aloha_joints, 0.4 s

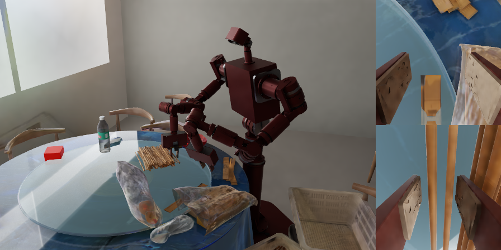R joints 164 -111 -108 -38 7 102 -62, 445 -46 43, 0 1 -100, 100 1 0, 28. L joints 18 78 -51 -68 -75 122 102, 385 308 135, -42 -27 -86, -53 85 -1, 43. Camera 952 1622 871, -31 -89 -34, -94 33 0
[0.320, 1.361, -0.895, -1.182, -1.302, 2.132, 1.773, 0.58, 2.856, -1.943, -1.882, -0.665, 0.116, 1.783, -1.075, 0.37]

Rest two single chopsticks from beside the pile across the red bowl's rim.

[0.320, 1.361, -0.895, -1.182, -1.302, 2.132, 1.773, 0.59, 2.857, -1.943, -1.882, -0.666, 0.119, 1.785, -1.075, 0.31]
